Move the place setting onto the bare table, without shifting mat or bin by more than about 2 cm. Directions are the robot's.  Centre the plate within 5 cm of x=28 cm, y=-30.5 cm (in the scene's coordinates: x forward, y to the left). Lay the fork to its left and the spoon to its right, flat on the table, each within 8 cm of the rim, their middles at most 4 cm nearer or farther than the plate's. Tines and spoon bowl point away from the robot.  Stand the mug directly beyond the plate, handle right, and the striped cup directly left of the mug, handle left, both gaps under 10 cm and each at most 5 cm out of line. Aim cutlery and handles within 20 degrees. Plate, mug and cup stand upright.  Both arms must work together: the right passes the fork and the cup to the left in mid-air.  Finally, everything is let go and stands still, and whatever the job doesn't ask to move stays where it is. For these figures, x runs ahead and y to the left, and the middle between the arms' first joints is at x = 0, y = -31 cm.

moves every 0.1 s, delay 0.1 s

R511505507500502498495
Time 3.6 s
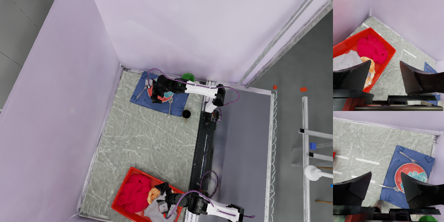C574 R475800363420560494498508600087 L484793211405531499486460590087

R523509514500505496495
R535514520500507495488
R543511525501508495491
R544505524502508497494
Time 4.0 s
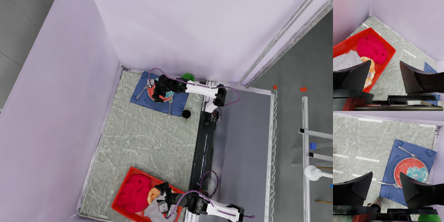C574 R479805366423564496502509600081 L484793211405531499486460590087

R533500518502505498500
R533505517502505497492
R534509518502505496492
R541514522502507494493
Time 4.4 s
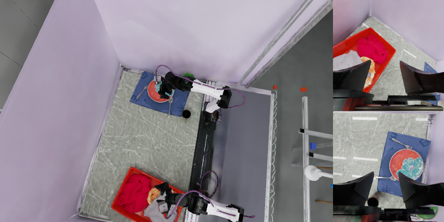C574 R491807373426567503511508599070 L484793211405531499486460590087

R534508517502505496500
R533506516502505497492
R534508517502505496492
R540513520501506495494
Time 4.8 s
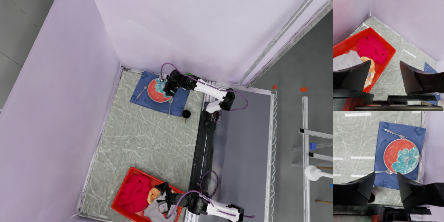C574 R501811379430571509519506598063 L484793211405531499486460590087

R533509516501504496500
R533509514501503496491
R533510513500503496491
R539513516500504495494
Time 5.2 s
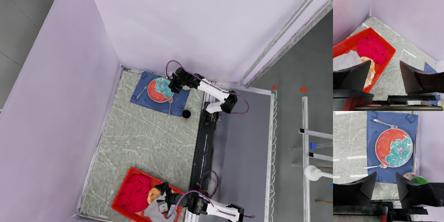C574 R511815386435574515527504596054 L484793211405531499486460590087

R532510512500503496500
R531509511500502496500
R530509510500502496500
R533511512500503496500
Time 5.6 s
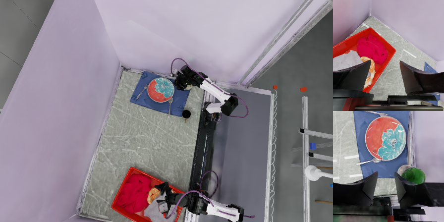C574 R521818392440577520534502594051 L484793211405531499486460590087

R531511511500503496500
R525508507500501497500
R520506505500500498500
R516505503
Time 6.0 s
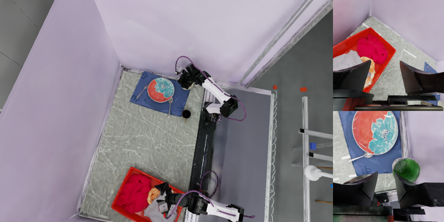C574 R530821397445580524539500592051 L484793211405531499486460590087

R513504501499499499500
R511503500
R509502499499499500500
R509503499
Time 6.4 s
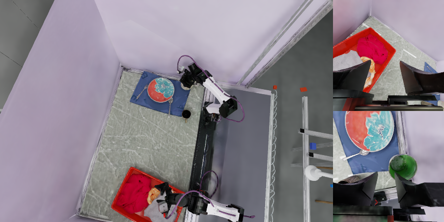C574 R534823399447581525541499591051 L484793211405531499486460590087

R508503499499499500500
R508503499
R505501497
R503501496
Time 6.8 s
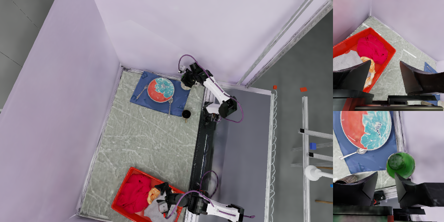C574 R537824401449582526542498591051 L484793211405531499486460590087

R501500495
R500500494
R500500494
R501500495
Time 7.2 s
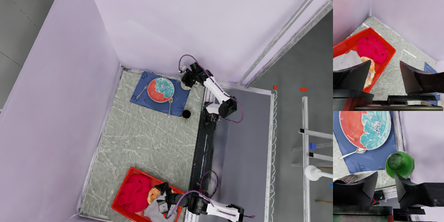C574 R537824401449582526541497591051 L484793211405531499486460590087

R501500495
R501499497
R500499498
hold
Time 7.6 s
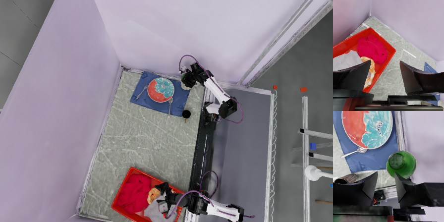C574 R538824400447582524540499591051 L484793211405531499486460590087

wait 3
R498508502
R496515503
R492526505
R488530509
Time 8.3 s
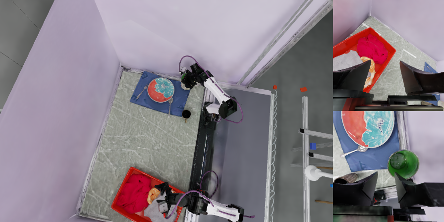C574 R538827399448583522540501592051 L484793211405531499486460590087

R486529512503501501500
R484528513503502501500
R484522514504502501500
R486519514504502502500
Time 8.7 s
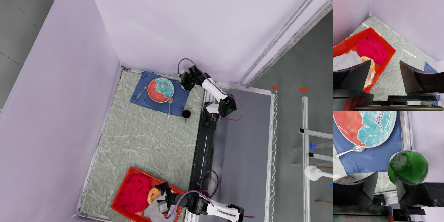C574 R537837399449583521540502592051 L484793211405531499486460590087

R488515513504502501500
R490512511504502501500
R491507509503502501500
R493504508503502501500
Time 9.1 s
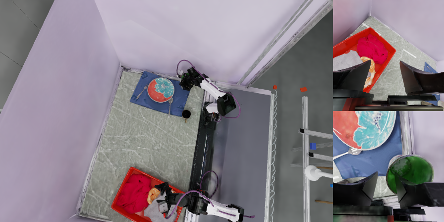C574 R535842401448583522540501592051 L484793211405531499486460590087

R494502507
R495502506
R495502505501501499460
R496502504501501499460
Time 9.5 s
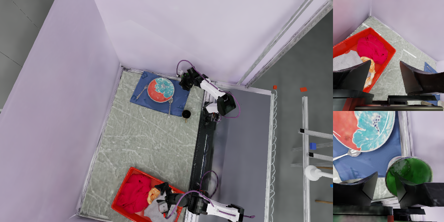C574 R534842401447582523540500592051 L484793211405531499486460590087

R496502503501501499460
R497499502501501500486
R498500498499500500492
R499500498499500500492
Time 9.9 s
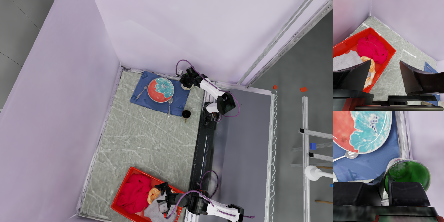C574 R534843403448582526542498591008 L484793211405531499486460590087

R499500498499499500492
R499500498
R499500498
R499500498
R499500498
R499493498
R499486498
R500474497
R501462498
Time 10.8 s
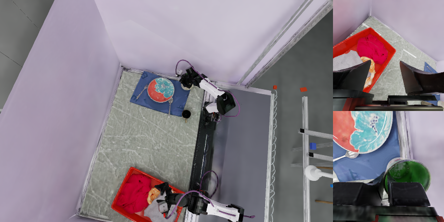C574 R533843403449582525542498591008 L484793211405531499486460590087

R500453502502500502492
R498446509506501504492
R497454512508501504492
R498466511509501504492
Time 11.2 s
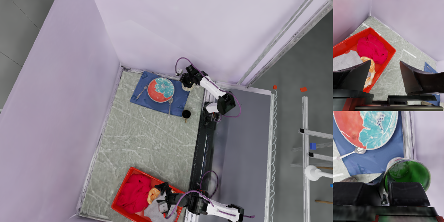C574 R534835399451585518541504591008 L484793211405531499486460590087

R499476510508501504492
R499480511508500504492
R498479513509500504492
R496478514510500505492
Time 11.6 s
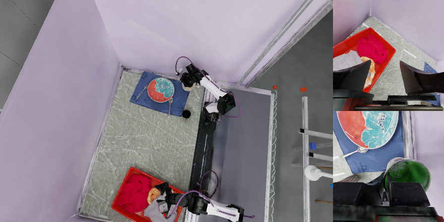C574 R535833398452586517541506591008 L484793211405531499486460590087

R496478515510500505492
R497481513510500504492
R498487511508500503492
R499495508505500501492
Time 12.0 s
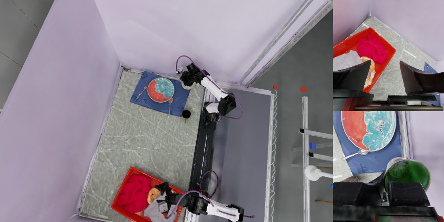C574 R533828400448583521541502591008 L484793211405531499486460590087

R500500507
R501501506
R500501505
R500502503
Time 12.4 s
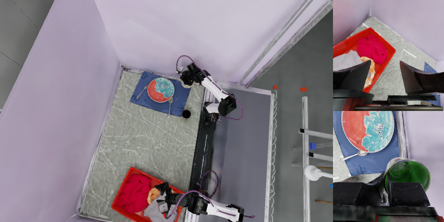C574 R533827401448582523540500591008 L484793211405531499486460590087

R500502502
R499502501
R499502500
R500502500
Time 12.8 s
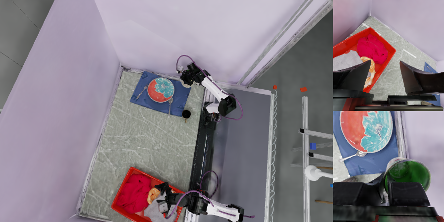C574 R533827402448582524541499591008 L484793211405531499486460590087

hold
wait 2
R492498488500495500492
R484496477500490500492
R476493466500485500492
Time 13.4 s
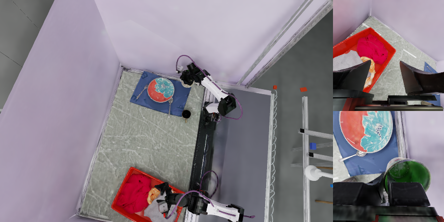C574 R533828402448582524540499592008 L484793211405531499486460590087

R472491457499482501492
R473489454499482501492
R485492466498488500492
R486492465498489500492
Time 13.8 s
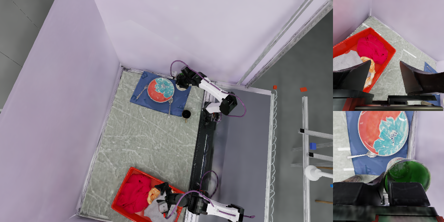C574 R524826393445582516524498597008 L484793211405531499486460590087

R485492464498488500492
R481491457498485499492
R484492463498488500492
R485493465497488499492
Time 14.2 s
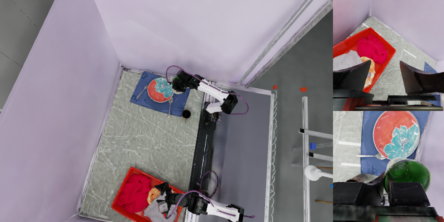C574 R517823382442581507507497600008 L484793211405531499486460590087

R485496465497488498492
R481496459497485497492
R485498465497488497492
R485498465497488497492
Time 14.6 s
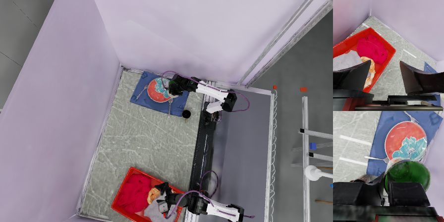C574 R511821375441581500495497600008 L484793211405531499486460590087

R486498466497488497492
R481496459498485497492
R486498465497488498492
R486498465498488498492
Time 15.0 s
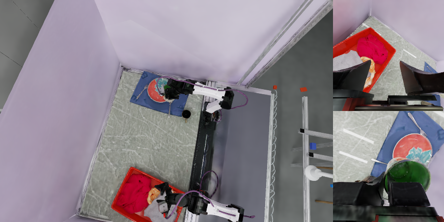C574 R503819364442581490479497598008 L484793211405531499486460590087

R486498466498487497492
R480497460498484497492
R485498466498487498492
R487503465498486498492
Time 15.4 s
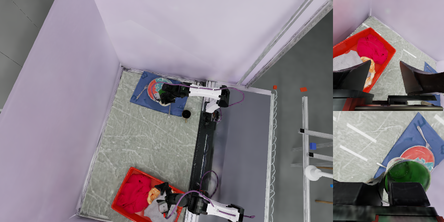C574 R496817355444581483467497594008 L484793211405531499486460590087

R488506465499485498492
R481507459499482498492
R486506465499484498492
R485506465499484499492
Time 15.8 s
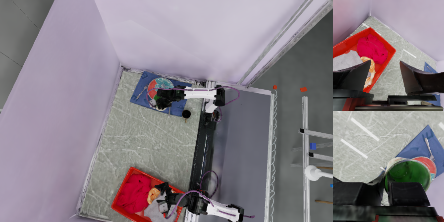C574 R492818348448582477457498590008 L484793211405531499486460590087

R484506465499484500492
R479506459499481501492
R484506464499484500492
R484507463498483500492
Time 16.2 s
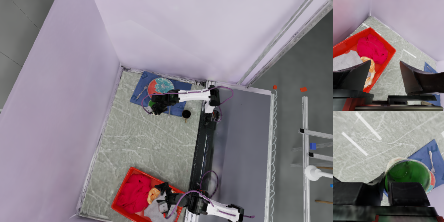C574 R484821337453583469442498582008 L484793211405531499486460590087

R484506463498483500492
R480505458499481501492
R487505463498484500492
R489507461498483499492
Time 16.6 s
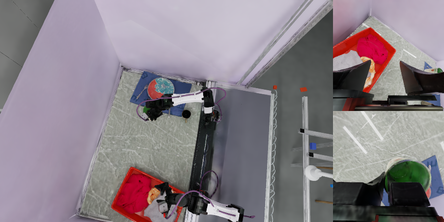C574 R477824329457583463432497573008 L484793211405531499486460590087

R489507461498482499492
R483506458499480499492
R491506463498483498492
R495508461498482497492
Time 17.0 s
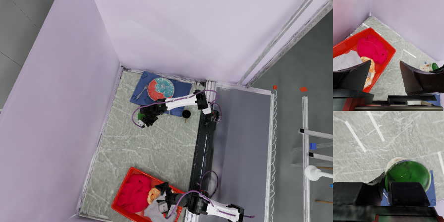C574 R468826320461582458422496563008 L484793211405531499486460590087

R497508462498482496492
R491508458499480496492
R495506464498483497492
R501513466498483496492
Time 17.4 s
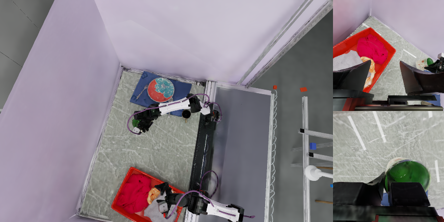C574 R461829310467582453414495551008 L484793211405531499486460590087

R509516471498485494492
R506516473499487494492
R506513476498488496492
R510513479498490495492
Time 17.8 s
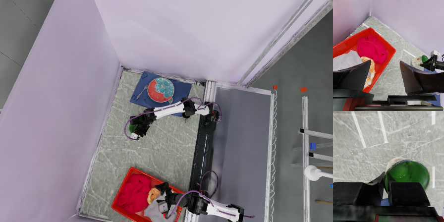C574 R457834304473582450409495541008 L484793211405531499486460590087

R514511483498492495492
R513509486497494496492
R513507487497495497492
R513504487497495497492
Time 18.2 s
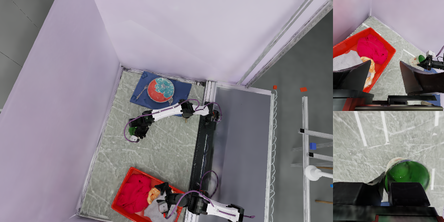C574 R456838303476583450407496537008 L484793211405531499486460590087

R513504487497496497492
R515503488497496496492
R515503488497496496492
R515503488497496496492
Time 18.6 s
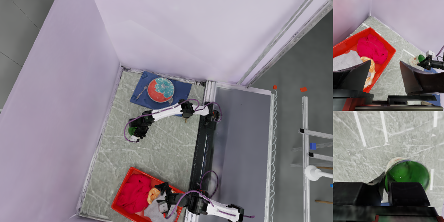C574 R456839302476583449407495537008 L484793211405531499486460590087

R515502489497496496492
R511500491498497497492
R505499496
R502500500
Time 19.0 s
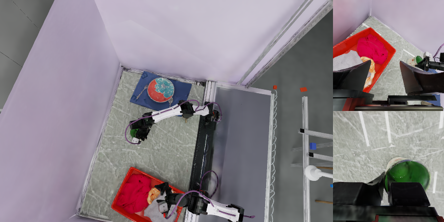C574 R459841299481583447406500534008 L484793211405531499486460590087

R501503503
R500505504
R499501504
R500501504
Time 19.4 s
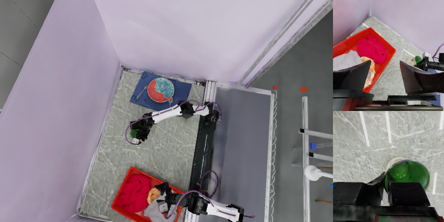C574 R459843298481582446406500533008 L484793211405531499486460590087

R502500505500501500534
R502500505500501499534
R503500505501502499531
R506502506501502497500
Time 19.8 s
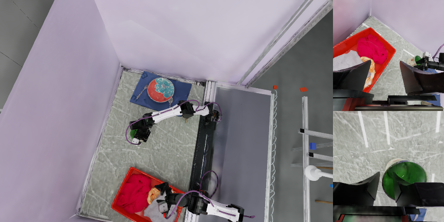C574 R458842298479581445405497532040 L484793211405531499486460590087

R507503507502502496500
R507504507502502496500
R506505505502502496500
R506505504502502496500
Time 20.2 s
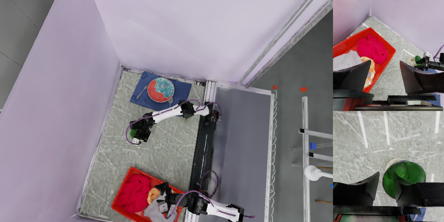C574 R458842298479581445405497532041 L484793211405531499486460590087

R505504504502502497500
R504503503501502498500
R502502503
R500500502
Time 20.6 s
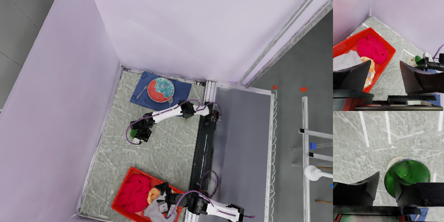C574 R460843298481582446405500533041 L484793211405531499486460590087

R498498501
R498498501
R498498500
R498499500
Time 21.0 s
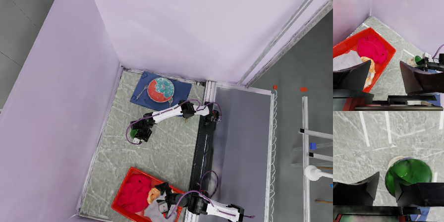C574 R460843299481582446406500533041 L484793211405531499486460590087

R498500500
R498501500
R498501500
R498501500
R498501500
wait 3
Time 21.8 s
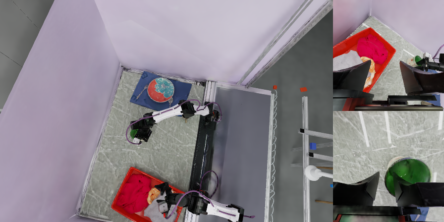C574 R460842299480582446406499533041 L484793211405531499486460590087

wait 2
R501489503
R503478507
R505464510
R505452513
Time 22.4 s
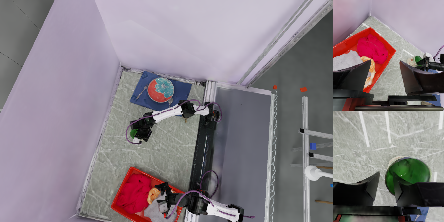C574 R460841299480582446406499534041 L484793211405531499486460590087

R510450516503502500500
R517455519505503499500
R527473524511509498500
R531485528515513499500
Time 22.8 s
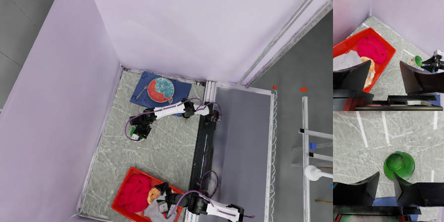C574 R459829302477582447407497536041 L484793211405531499486460590087

R533494531518518501500
R528499530519520503500
R522503528520522505500
R519506525520522506500
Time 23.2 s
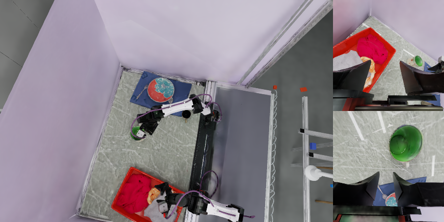C574 R472825314471590466414491549041 L484793211405531499486460590087

R519507526520523506496
R519505528521523506500
R519503529521523507495
R519502530521524507500
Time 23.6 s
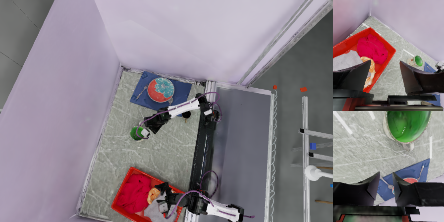C574 R480828321465593490425479562038 L484793211405531499486460590087

R522503530521524507500
R522503531522524507500
R523503531522524507500
R524502532523524507500
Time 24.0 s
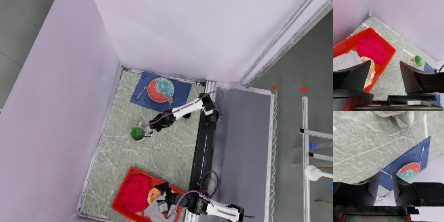C574 R488830329462591515439464570037 L484793211405531499486460590087

R525502533523524506500
R527501534524524506500
R529502536524524505495
R530502537525523505495
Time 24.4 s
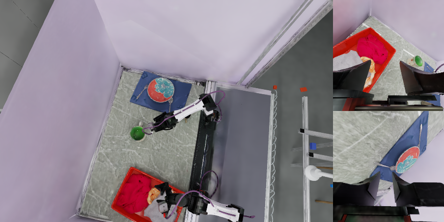C574 R494832337464585538457448574036 L484793211405531499486460590087

R520507540525522504495
R510512543525521504500
R502513537521517503500
R495522540521516500500
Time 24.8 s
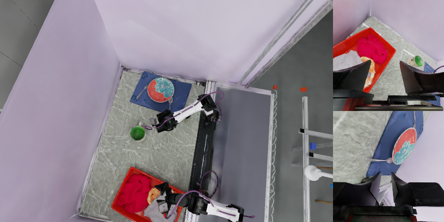C574 R500834346469575558474435571031 L484793211405531499486460590087

R491525540519514500500
R487524538518512501500
R487522533517510501500
R489518528516508501500
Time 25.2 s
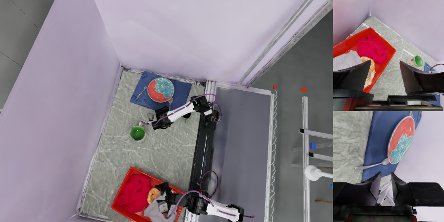C574 R497841356479568570484426566031 L484793211405531499486460590087

R490514523514506500500
R491511520513505500500
R492507517511505500500
R492505515511504500500
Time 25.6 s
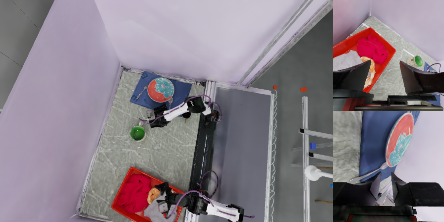C574 R496846362483562576488422561031 L484793211405531499486460590087

R491504513510503500500
R491503513510503500500
R491503512510503500500
R492503512509503500500
